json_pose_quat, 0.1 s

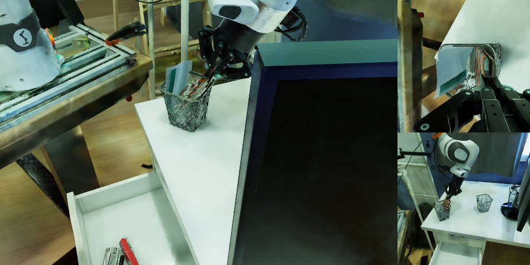R 368 214 145, -49 -5 -87, 86 13 -49, 6. Camera 717 -219 501, -48 55 -68, 75 66 0
{"arm": {"position": [0.368, 0.214, 0.145], "rotation": [0.173, -0.633, -0.732, 0.183], "gripper": 0.006}}

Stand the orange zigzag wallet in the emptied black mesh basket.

{"arm": {"position": [0.380, 0.211, 0.195], "rotation": [0.146, -0.640, -0.735, 0.171], "gripper": 0.000}}
